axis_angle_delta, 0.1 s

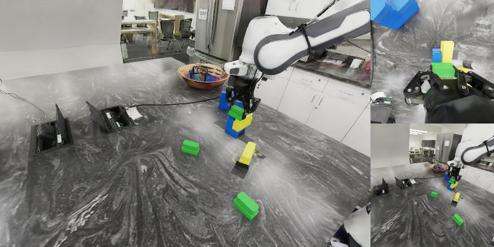R 532 -75 108, 3 0 -100, -96 28 -3, 63. Camera 383 568 488, 43 -69 -58, -83 -55 4

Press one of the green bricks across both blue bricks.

position: 0.0 0.0 0.4; gripper: 2.3
